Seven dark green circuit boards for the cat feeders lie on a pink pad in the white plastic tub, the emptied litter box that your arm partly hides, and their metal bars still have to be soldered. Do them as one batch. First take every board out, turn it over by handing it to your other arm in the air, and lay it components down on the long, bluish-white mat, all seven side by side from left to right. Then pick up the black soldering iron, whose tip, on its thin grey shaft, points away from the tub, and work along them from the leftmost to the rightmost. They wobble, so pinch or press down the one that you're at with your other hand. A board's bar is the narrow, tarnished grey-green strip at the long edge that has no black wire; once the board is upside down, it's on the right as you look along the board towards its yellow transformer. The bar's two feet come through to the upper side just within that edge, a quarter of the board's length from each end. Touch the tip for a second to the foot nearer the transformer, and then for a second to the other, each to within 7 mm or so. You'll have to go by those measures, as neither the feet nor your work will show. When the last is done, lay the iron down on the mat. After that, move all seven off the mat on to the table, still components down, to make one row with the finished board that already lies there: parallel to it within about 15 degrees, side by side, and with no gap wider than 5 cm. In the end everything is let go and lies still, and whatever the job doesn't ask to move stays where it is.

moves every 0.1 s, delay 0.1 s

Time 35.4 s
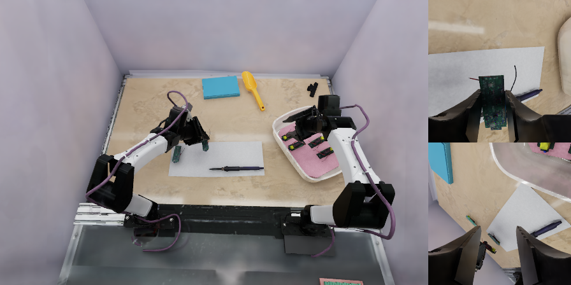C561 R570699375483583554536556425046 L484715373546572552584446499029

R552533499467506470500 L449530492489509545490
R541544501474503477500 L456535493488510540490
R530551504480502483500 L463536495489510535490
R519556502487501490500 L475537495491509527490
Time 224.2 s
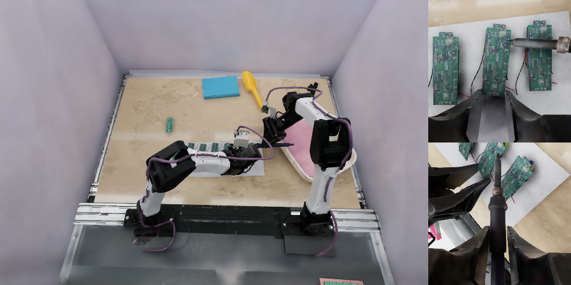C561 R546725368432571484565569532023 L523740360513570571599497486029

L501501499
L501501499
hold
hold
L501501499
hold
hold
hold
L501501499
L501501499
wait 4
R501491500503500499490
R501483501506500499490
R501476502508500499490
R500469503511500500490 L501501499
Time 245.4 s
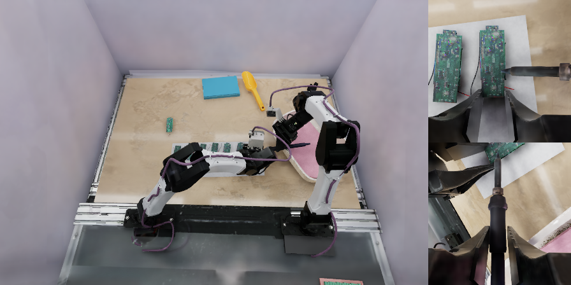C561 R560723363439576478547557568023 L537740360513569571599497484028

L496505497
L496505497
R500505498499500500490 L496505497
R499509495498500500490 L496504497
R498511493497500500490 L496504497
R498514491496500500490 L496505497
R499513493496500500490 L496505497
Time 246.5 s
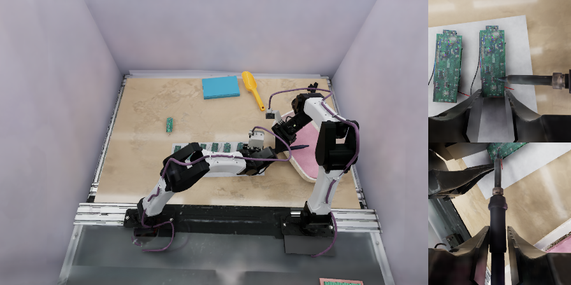C561 R559724361439576477547558567023 L537740360513569571599497484028

R501509497 L496505497
R501509497497501500490 L496505497
R501507497 L496505497
R501506499 L496505497
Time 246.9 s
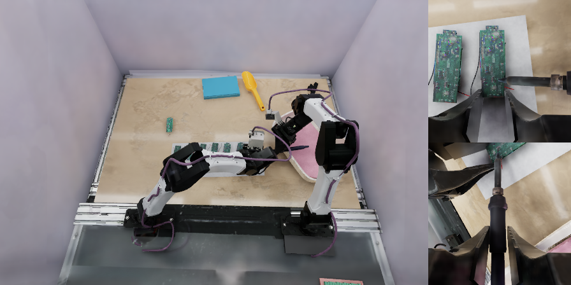C561 R559725361439575476547558566023 L537740360513569571599497484028

R501505499 L496505497
R501505499 L496504497
R501504499 L496505497
R500502499 L496505497
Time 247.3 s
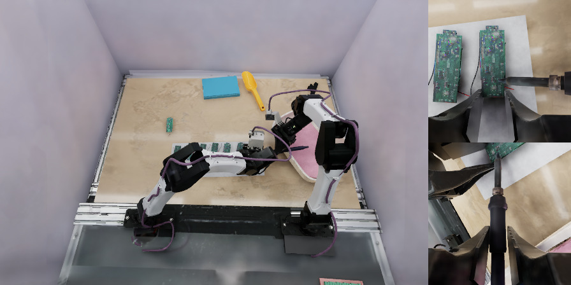C561 R559726361439575476547559566023 L537740360513569571599497484028

R500502499 L496504497
R500502499 L496504497
L496505497
L496505497
L496504497
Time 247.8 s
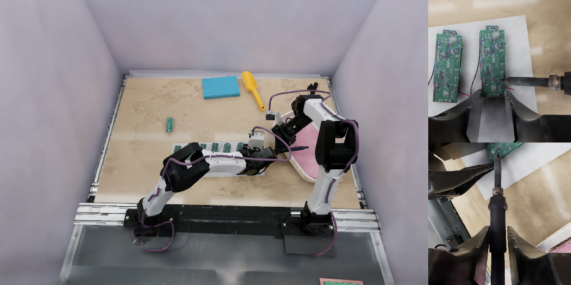C561 R559726361438575476547560565023 L537740360513569571599497484028

L496504497
L496504497
L496504497
L496504497
L496505497
L496504497
L496504497
L496504497
L496504497
L496505497
L496505497
L496504497
L496504497
L496504497
R501493501504499499490 L496504497
R501484503508499498490 L496504497
R501477504510499498490 L496504497
R501470504513499498490 L496504497
R503468506513499498490 L496504497
R505470506511499498490 L496505497
R507474506508499498490 L496505497498499500519
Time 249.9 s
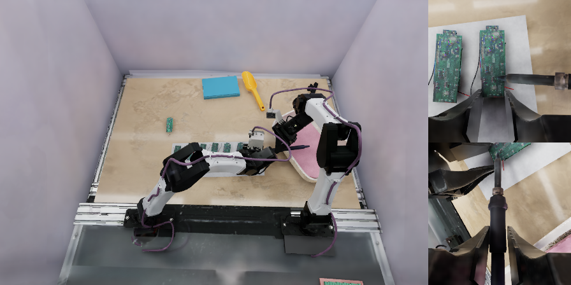C561 R559722361438576481547556569023 L537740360513569571599497484028

R509476506506499498490 L496505497498499500519
R511475507506499498490 L496505497498499501516
R511475506505499498490 L492506497497499503500
R512478504505499498490 L493500498498498502500
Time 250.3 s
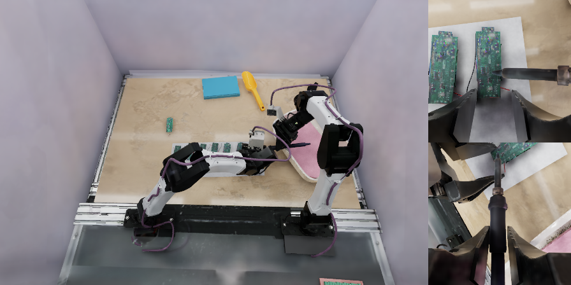C561 R559719363438576482547555569023 L539740360515568571599494484045

R512481503505498498490 L494494498499498500500
R510485501504498498490 L496484499500499498500
R508486501504497497490 L498474500500499496500
R507488502505497497490 L495468498498500498510
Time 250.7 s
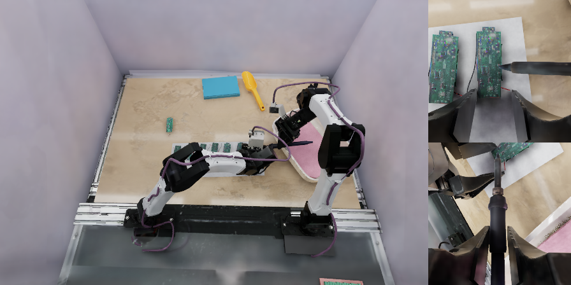C561 R560717363438576482548555569023 L538740359515569571599495485045

R507489502505497497490 L496462497497500499510
R507489502505498498490 L487457500497501498508
R507489502505498498490 L480452503498502495500
R506490502504498498490 L460455507498503494500
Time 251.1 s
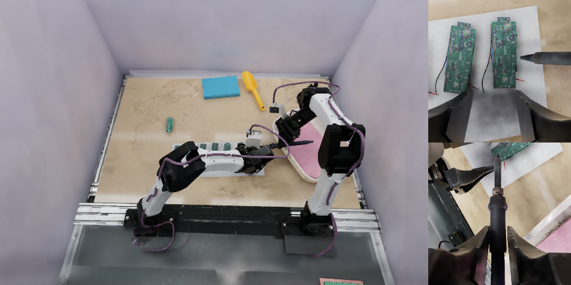C561 R561716363439577482548554569023 L532737358512574566599497485055

R505491501504499499490 L440464508497504496500
R495494503505500500490 L429474506497505499500
R486497505506501501490 L431478507497506499500
R468500507512499506490 L435480506498508499500
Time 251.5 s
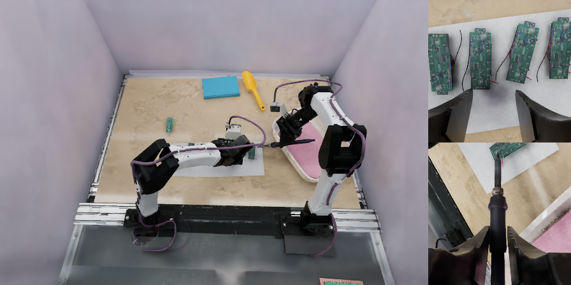C561 R562714364440578485547551572023 L507733359509580559599499486055

R453505508517497510490 L436480507498509499500
R431507503525493517490 L435481507498510499500
R416503503532491524490 L435482508498510499500
R406499501537489529490 L436484507498510500500
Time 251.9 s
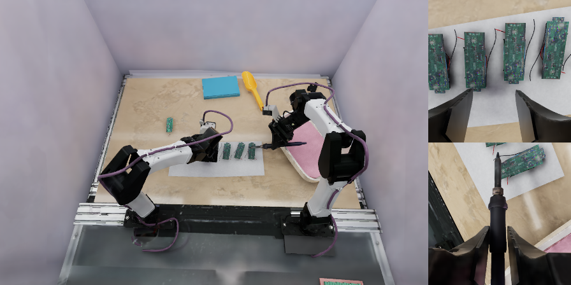C561 R548717360436576492538541583023 L481731360509584553599499486055

R401493503539487531490 L436486506498510501500
R402492502540486533490 L443488508499508501500
R403491499540484534490 L449489510501507501500
R421503495535485531490 L468498510502506500500
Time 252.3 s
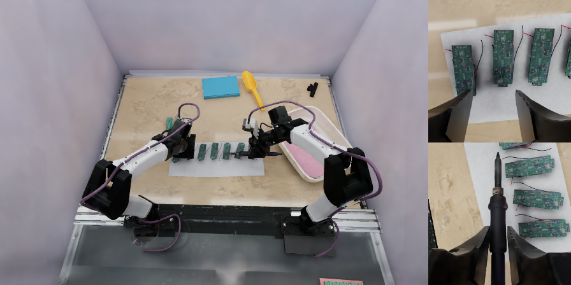C561 R524721354421562502517518597023 L459730363507587549599499488055

R435513492533484529490 L483507509503505500500
R455522490525486524490 L496510506503505500500
R472529491519489519490 L503507507504505500500
R484527493509493513490 L506499511505504499500
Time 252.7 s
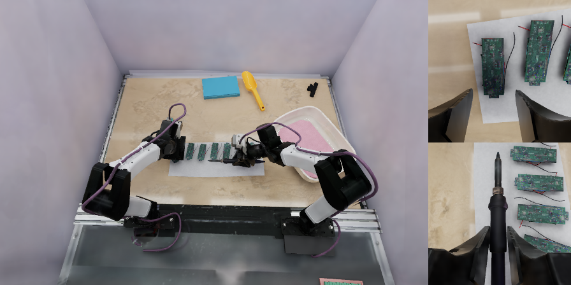C561 R512731349412548503503499600023 L453735360506589545599500487055

R490519493504496508490 L506493513507503499500
R489503497503496508490 L507490515507503498500
R489498497502496507490 L506490514507503498500
R491499495501496506490 L506490513506503499500
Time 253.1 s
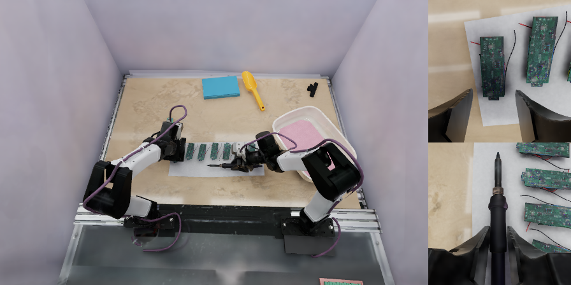C561 R511735349411545504502496600023 L453736361506589545599500486055

R492500493500497505490 L506491512506503499500
R492500493500497505490 L505491511506502499500
R493500493499497504490 L504492510505501499500
R494501494499497504490 L503493508504501499500
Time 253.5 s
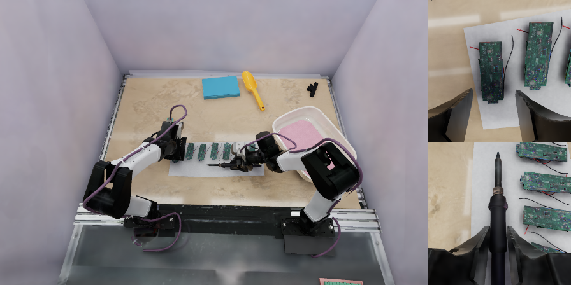C561 R511736348410544503501496600023 L454736362507588548599500485055

R495499497499498503490 L502494505
R497497499 L501495504
R498497500 L501495503
R499498501 L501495502
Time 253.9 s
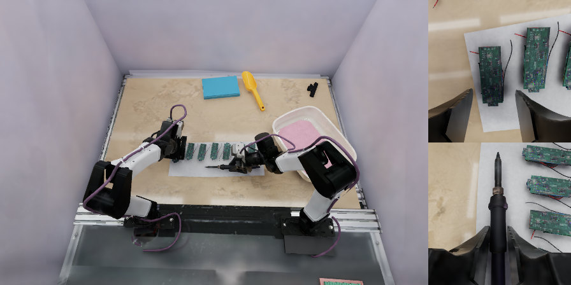C561 R509736348409541501499497600023 L454735363508587549599500484055

L501496502
L501497502
L501498501
hold
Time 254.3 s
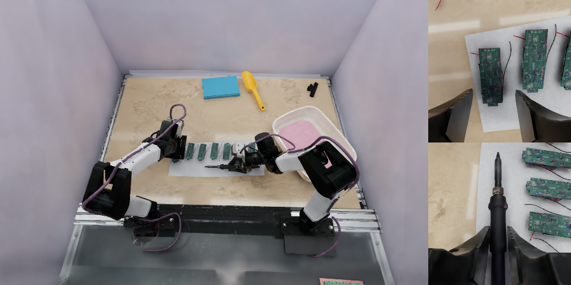C561 R509735348409541501499497600023 L454734364508586550599500484055

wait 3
R502505500499501499490 L499507498496498501500
R502509500498501498490 L498513496494498501500
R503513499497501497490 L497519494491497502500
R504516499496501497490 L496525491489497503500
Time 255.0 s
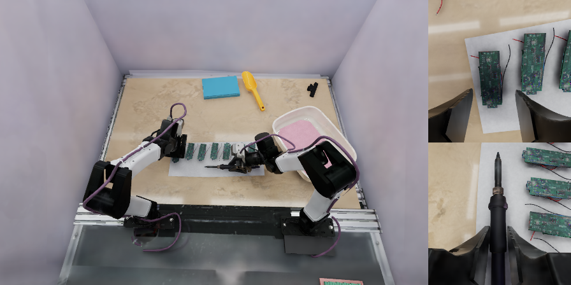C561 R509736347409541500499497600023 L454734364508587549599500484055

R503514499497501497490 L496522490490497503500
R503510500497501498490 L497517491492497502500
R502507501 L497512492494497502500
R502506501 L496510493495497501500
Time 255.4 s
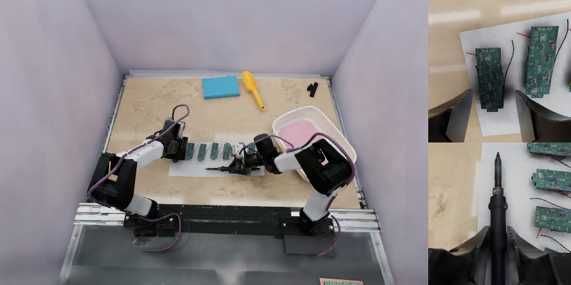C561 R510739347410543499499501600023 L454739363506590543599501484055

R502505501 L496509494496497501500
R502504502 L497508494496498501500
R501503502500501499514 L498507494496498501500
R501502502500501499508 L497507494496498501500
